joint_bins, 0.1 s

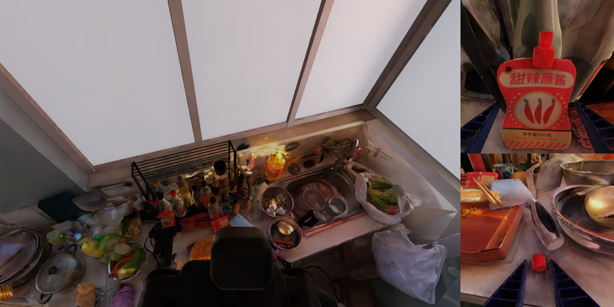R joints 29 -59 42 -100 -43 -39 -106, 190 -251 14, 84 43 -33, 45 -89 0, 32. L joints 25 28 -5 -125 -17 33 42, 370 353 91, 89 18 -43, 20 -98 2, 103. Camera -50 6 1248, 62 -1 -79, -1 -100 1

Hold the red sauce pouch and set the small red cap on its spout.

128 128 128 128 128 128 128 79 128 128 128 128 128 128 128 255
